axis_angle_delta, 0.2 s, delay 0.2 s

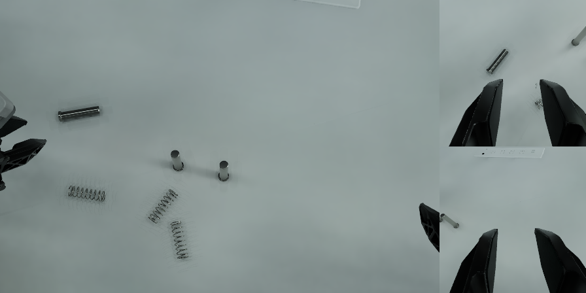R 248 -203 181, 76 44 -48, 36 -90 -24, 32. L 264 265 154, 59 -34 -73, -54 -84 -4, 31. Camera 104 10 705, 32 5 -95, 17 -99 0

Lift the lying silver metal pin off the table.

right position: 1.1 6.1 -0.4; rotation: 0.98 -0.04 0.21 10.5; gripper: 3.1
left position: 3.1 -0.4 -1.9; rotation: 0.65 0.42 -0.63 11.7; gripper: 3.2
